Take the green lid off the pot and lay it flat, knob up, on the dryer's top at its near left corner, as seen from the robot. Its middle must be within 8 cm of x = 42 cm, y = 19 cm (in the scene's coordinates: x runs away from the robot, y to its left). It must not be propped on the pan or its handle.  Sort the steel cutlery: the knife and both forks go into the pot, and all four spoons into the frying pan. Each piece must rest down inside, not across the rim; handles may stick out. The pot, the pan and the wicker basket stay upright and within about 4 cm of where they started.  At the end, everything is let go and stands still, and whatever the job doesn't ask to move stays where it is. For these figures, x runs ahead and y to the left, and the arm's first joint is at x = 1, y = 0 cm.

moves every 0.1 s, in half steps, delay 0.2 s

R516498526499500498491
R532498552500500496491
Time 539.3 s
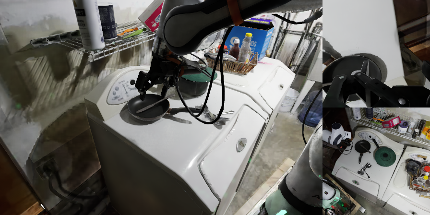C536 R492599391477597499420480443088e603504327

R536498563500500496493
R545496577501498493500
R547494582500498491500
R549492587500496491500
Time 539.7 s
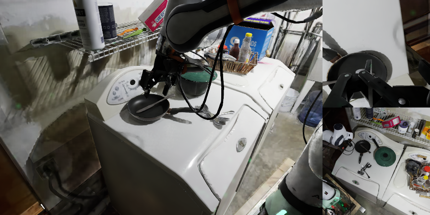C536 R496600397477597499419480444079e603504328

R536492567500496491500
R537492569500496491500
R539492573500496489500
R543490584500496489500
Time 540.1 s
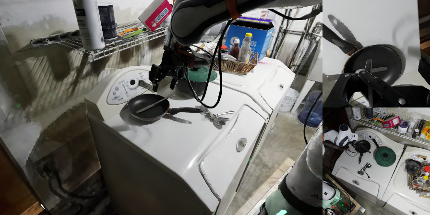C536 R503599408479598500419482445079e603504331

R535492570499496492500
R537492573499496492500
R540492576500496489500
R544492585500496489500
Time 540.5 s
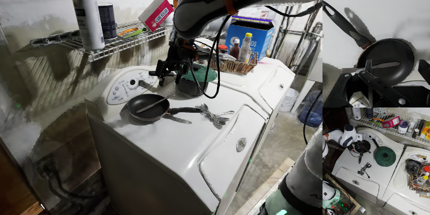C536 R508599418481598500418484445079e601504334

R535492570500496491500
R536492572499496492500
R539492574500496489500
R546490585500496489500
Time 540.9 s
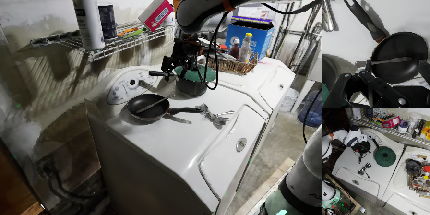C536 R514599428484599500418486445079e600505338

R538490571499496492500
R539492574499496492500
R541492578500496489500
R545492587500496489500
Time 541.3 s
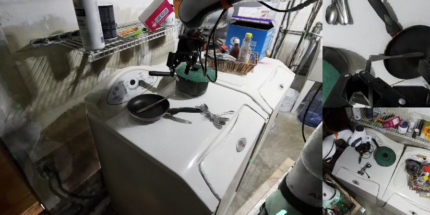C536 R520598438486599500417488445079e598506342

R536492572498496490500
R538492575498496490500
R541492578498496490500
R546490589500496489500
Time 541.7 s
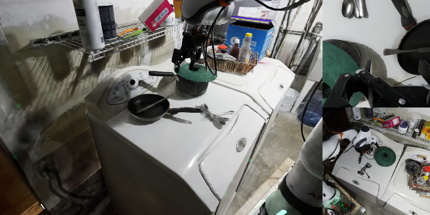C536 R526598448488599500417491445079e596507348

R539492573500498491500
R539492574500498489500
R541492578498496490500
R547490586498496490500
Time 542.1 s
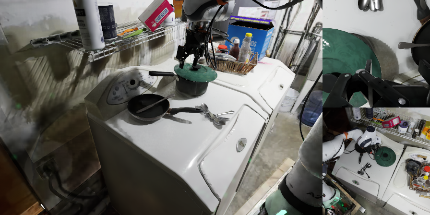C536 R532598458491600501417493445079e594509353

R539492573499496492500
R540492576498496490500
R542492580500496489500
R543490582500496489500
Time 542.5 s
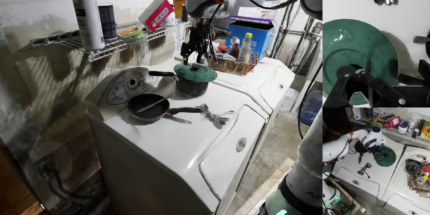C536 R538597468493600500417495445079e592512359

R538492575500498489500
R533498566499498492500
R528500558499496492500
R524502549499496492500
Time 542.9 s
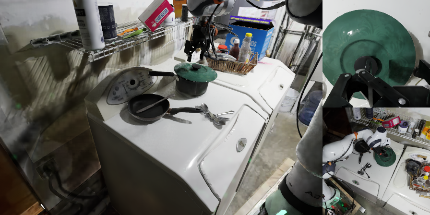C536 R544597478496600501416497445079e590515366

R523502542499496492500
R520500535499496494500
R518498531499496494500
R519498529498496495500
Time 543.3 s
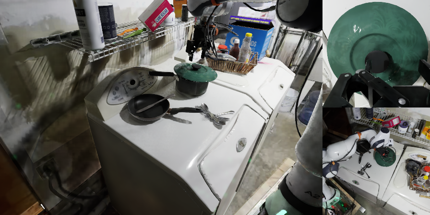C536 R546598483497600501416498445079e589517370

R518496527498498495500
R518498527499498494500
R515496524499498494500
R513496519499496494500
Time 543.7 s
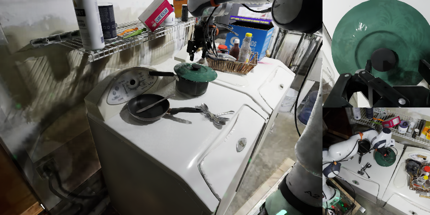C536 R547599485498600501416499445079e589519372

R511494515498496495500
R509492511498496496500
R511492510
R510492509
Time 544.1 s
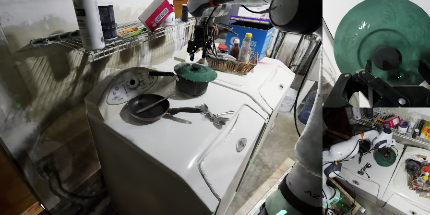C536 R548600487498600501416499445079e588520373

R510492509
R508494508
R505496507
R502500504
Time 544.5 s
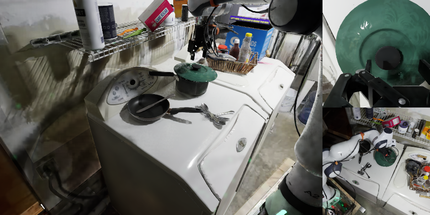C536 R549599487499600500417499444079e588520374

hold
hold
hold
hold
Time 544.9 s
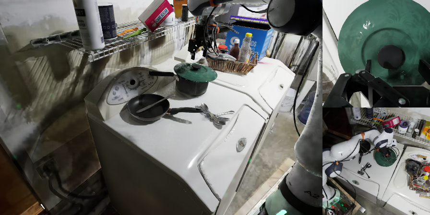C536 R549599488500600500417500444079e588521375

hold
R497522503
R495544509
R494556511
R495562513
R494556511
R496550506
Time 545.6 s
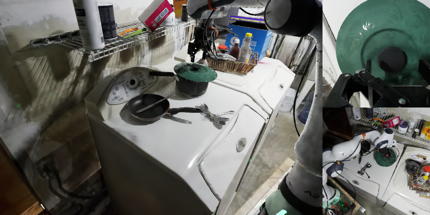C536 R549604489501600499417500444079e587522376

R496536502
R497528499
R499516498
R498510496
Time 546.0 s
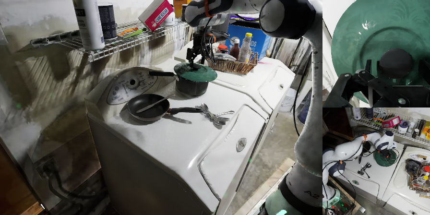C536 R549611490501600498417500444079e586524378

R498506496
R498506496
R498506496
R498506496
R498504495503500503460
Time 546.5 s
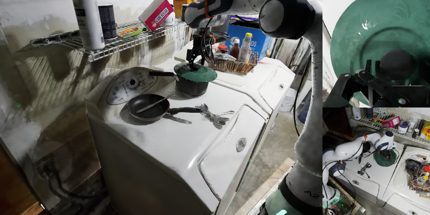C536 R549611490501600499417500444079e586524378

R499500492501500502460
R499496492501500502460
R499492492501500502460
R500496496500500500460
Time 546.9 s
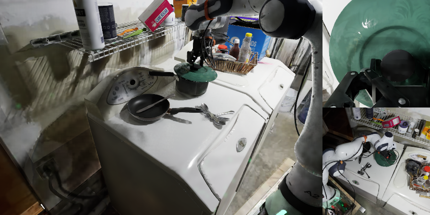C536 R548612490501600500417501444057e586524378

R501496497500502500460
R501496497498502501460
R502496499498502501460
hold
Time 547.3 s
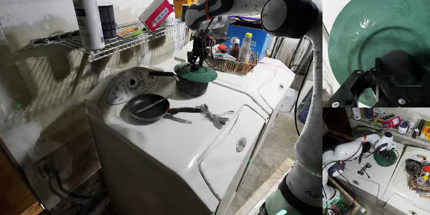C536 R548612490500600501417501444053e587523377

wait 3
R501490497
R501484497
R499468498
R497452499
R494452501
R492456506
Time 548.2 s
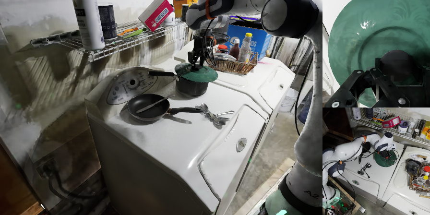C536 R550612489501600499417500444053e587523377

R487460510
R486466513
R486468513
R487468515
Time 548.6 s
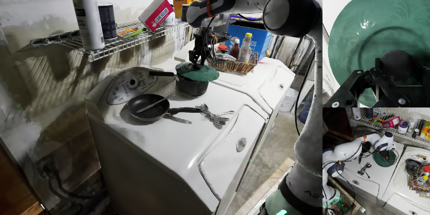C536 R550610488501600498417499444053e587523377

R488472512
R491480508
R493492505
hold
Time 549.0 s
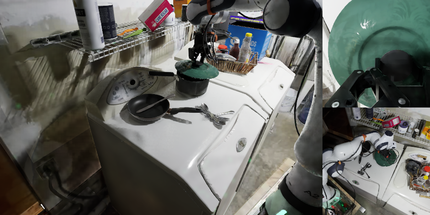C536 R549606489500600500417500444053e587523377

R497506499
R498506501
R498506501
R498506501
R501506502
R501506502
R501504502
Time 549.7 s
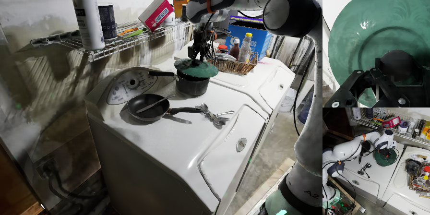C536 R548606489500600500417500444053e587523377

hold
hold
hold
hold
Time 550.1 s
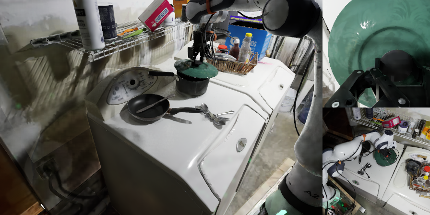C536 R548606489500600500417500444053e587522376

R495474485
R487450466
R479452437
R474462411
R476478390
R489492406
R493500405
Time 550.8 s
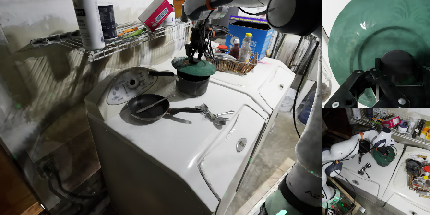C536 R543601482499600500417499445053e587519372

R494502407
R491504399505498496490
R493500416505498496490
R492498412507498495490
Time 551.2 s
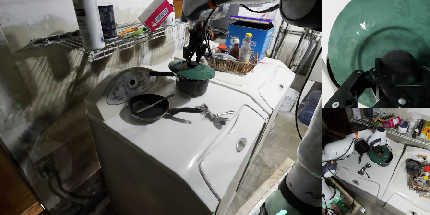C536 R539602470498600497416497445053e589514364

R493498409507498497490
R490498402507498497490
R497498418507496497490
R495496415507496495490
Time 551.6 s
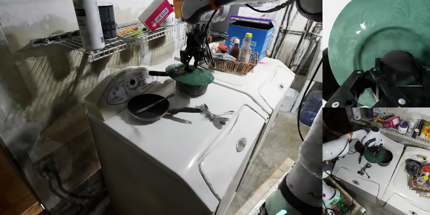C536 R534602458498600497416497445053e592510356

R494496411507498495490
R490498404507498495490
R494498422509498496490
R495498419509496496490
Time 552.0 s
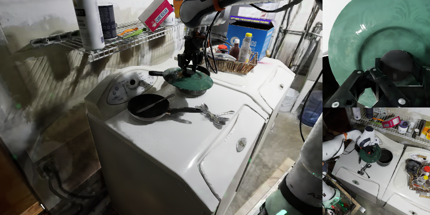C536 R531603448499600496416497445053e594508350

R493498416509496496490
R492498407509498496490
R496496425509498496490
R496496421509498496490
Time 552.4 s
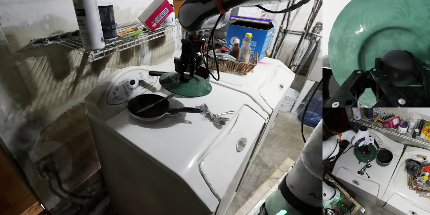C536 R527603436499600496416497445053e597506344

R495496419509498496490
R492498412509496496490
R495498430509496496490
R494498426510496498490
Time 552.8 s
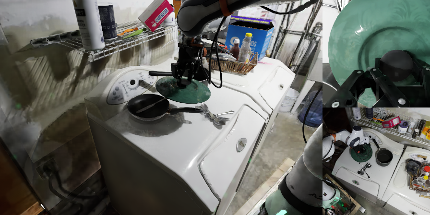C536 R523604425499600496416497445053e599505339

R494498422510498498490
R490498413508498499490
R495496428508498499490
R491496425508498499490
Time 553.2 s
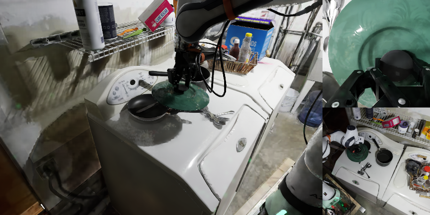C536 R520604414500600497417498445053e601504334

R489496422509498500490
R485498412507500501490
R490498428507500501490
R490498423505500502490
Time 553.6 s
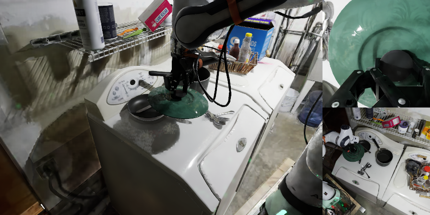C536 R516605403501600498417499444053e604504330

R487498421505500502490
R483500411505498502490
R488498429505498502490
R489514431505498502490
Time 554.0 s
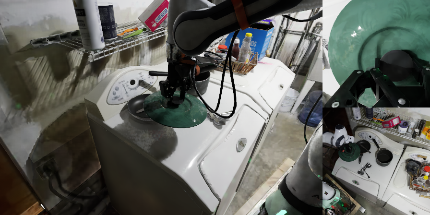C536 R513605392501600498417500444053e606504326

R491530434505500502490
R491542434505500502490
R496532451
R502518471
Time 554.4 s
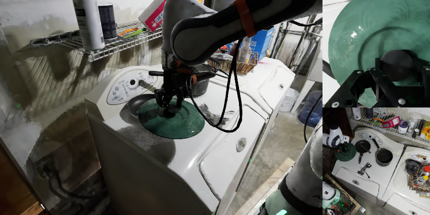C536 R509609380501600498417500444053e607504324

R507534490
R506558499505500502490
R506582499
R507574497
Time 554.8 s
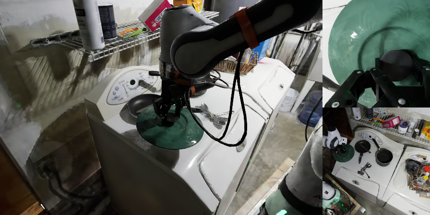C536 R509613378500600499417500444053e606504324

R505574498
R504568500
R503562503
R506556504506498499490
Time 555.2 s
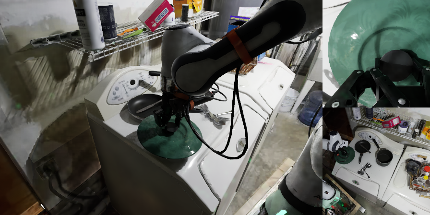C536 R509625377500600498417499445053e602504327

R507544506506498499490
R507536506506496499490
R510528507508496499490
R510524507508496499490
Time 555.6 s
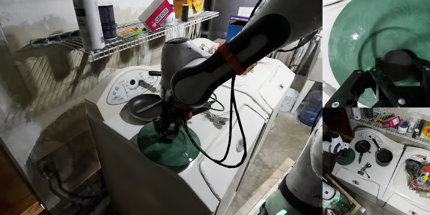C536 R508632377500600497416498445053e598504331

R511522506508496499490
R511522506508496499490
R512522508508496499490
R512520508508496499490
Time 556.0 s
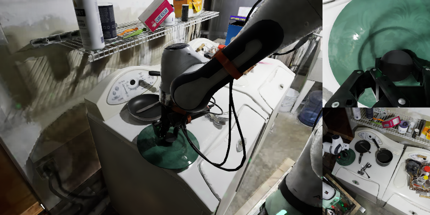C536 R508636377499600497416498445053e596505332

R513516505507496497490
R513516505507496497490
R513516505505496498490
R513514505505496498490
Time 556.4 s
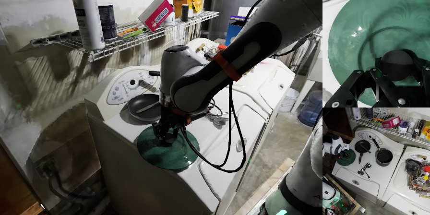C536 R508636377499600498416498445053e596505333

R513514505505496498520
R513514505505496498520
R512514503504496498520
R514514498503498497513
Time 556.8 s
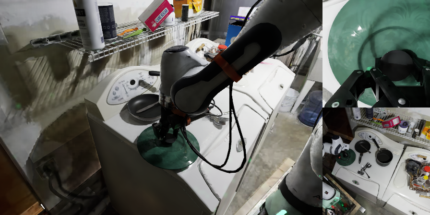C536 R508636378499600499417499445060e596505333

R515514494
R512510493
R507506495
R504502498
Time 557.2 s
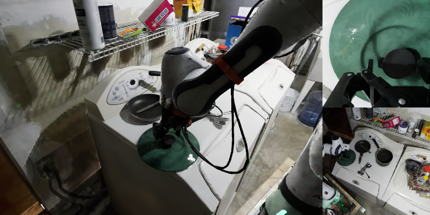C536 R509638378500600500417500444073e595505333

hold
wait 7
R498474510500488500500
R495448519500478500500
R491446543500462500500
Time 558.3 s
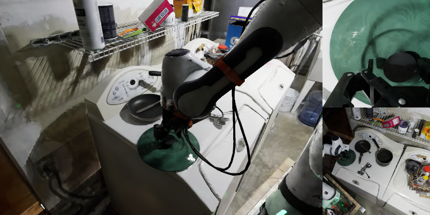C536 R510638378500600501417501444073e596505332

R491452563497452499500
R490468577497446497500
R488482582496442495500
R482492584496440495500
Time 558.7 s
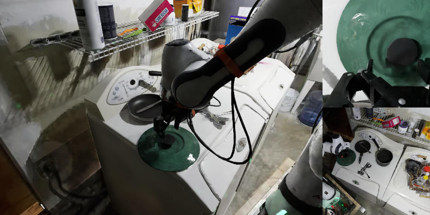C536 R508631385498600503430501429073e597505332

R478498584494440496500
R476500585493440494500
R474500586493440494500
R473498586495440493463
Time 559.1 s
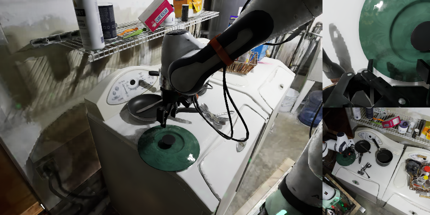C536 R507628398498600503452502412073e594505337

R473498586496440495463
R473498586496440495467
R474500586494440496476
R475500587493440494485
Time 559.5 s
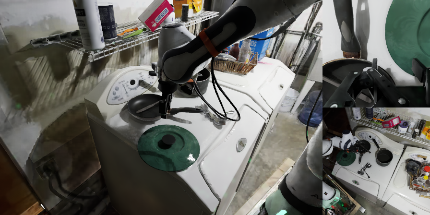C536 R505627410498600503479503402052e590507344

R473500588494440496494
R471500589496440495500
R471500587496440495500
R475504563494456496500
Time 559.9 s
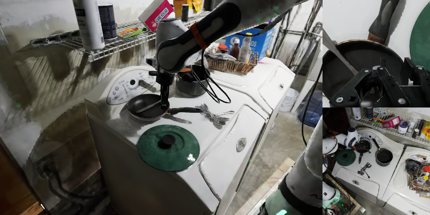C536 R502625424498600503511503401036e586510351

R477504558494460496500
R480504553494460496500
R481502550494462496500
R481504541495470498500
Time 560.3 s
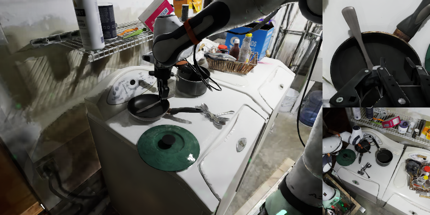C536 R501625432499600502527503404036e583513356

R482510534495474498500
R484516529495476498500
R484518524495478498500
R486518522495480498500
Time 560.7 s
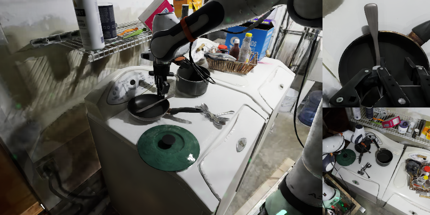C536 R500624437499600502538503408036e581515359

R486516522497482497500
R487516521497482497500
R487514519495482498500
R489512514495486498500
